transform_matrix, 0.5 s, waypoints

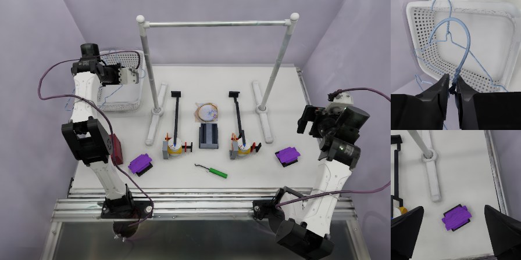R 244 -383 275, 86 -11 -50, -13 -99 0, 86. L 499 365 231, 60 -30 -74, -78 -2 -63, 12. Camera -177 35 956, 50 0 -87, 0 -100 0
right matrix: 0.492 -0.127 0.861 0.244 -0.065 -0.992 -0.109 -0.383 0.868 -0.002 -0.496 0.275; gripper: 0.086
left matrix: -0.173 -0.779 0.603 0.499 -0.955 -0.018 -0.297 0.365 0.242 -0.627 -0.740 0.231; gripper: 0.012

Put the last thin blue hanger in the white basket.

right matrix: 0.491 -0.126 0.862 0.244 -0.065 -0.992 -0.108 -0.383 0.869 -0.003 -0.496 0.275
left matrix: -0.392 -0.679 0.620 0.556 -0.887 0.101 -0.450 0.342 0.244 -0.727 -0.642 0.212; gripper: 0.000
